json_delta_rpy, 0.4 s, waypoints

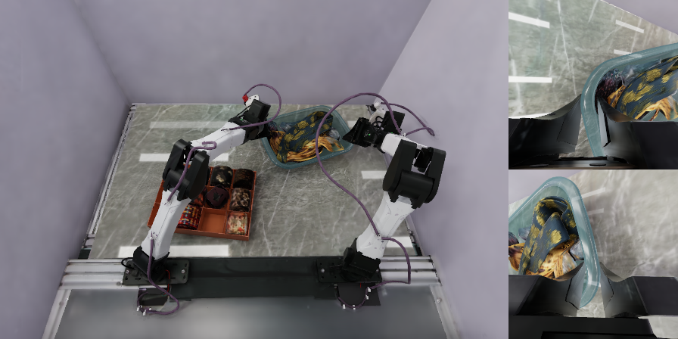R 501 -393 71, 76 30 -58, 5 -91 -41, 25. L 523 -42 75, 71 -21 -67, 5 -94 35, 26. Camera -119 10 858, 51 -2 -86, -1 -100 2

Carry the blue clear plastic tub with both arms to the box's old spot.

{"right": {"position": {"x": -0.9, "y": -1.9, "z": -9.2}, "rotation": {"roll": 1.6, "pitch": 0.3, "yaw": -0.6}, "grip": 0.00}, "left": {"position": {"x": -6.2, "y": -3.4, "z": -16.3}, "rotation": {"roll": 0.4, "pitch": 1.6, "yaw": 0.5}, "grip": 0.00}}
